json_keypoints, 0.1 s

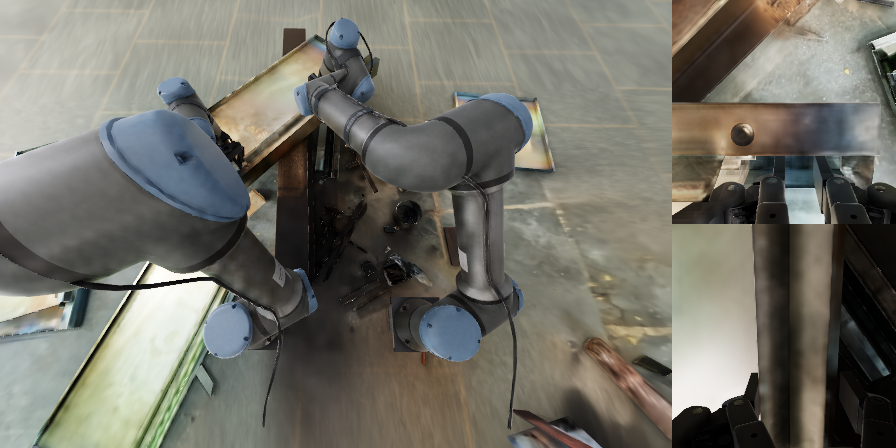R 794 86 291, 22 30 -93, -60 -71 -37, 56. L 502 371 257, -11 -10 -99, -76 65 2, 21. Camera 65 13 948, 33 0 -94, 1 -100 1
{"right": {"points": [767.0, 50.1, 402.2, 816.3, 112.7, 304.8, 771.2, 58.7, 276.8]}, "left": {"points": [515.4, 383.9, 375.5, 486.8, 384.6, 257.2, 517.8, 358.3, 256.5]}}

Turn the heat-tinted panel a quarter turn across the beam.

{"right": {"points": [764.1, 53.2, 397.8, 812.8, 114.6, 299.4, 765.2, 62.5, 272.4]}, "left": {"points": [523.6, 399.1, 373.4, 494.1, 400.2, 255.3, 524.3, 372.7, 254.6]}}
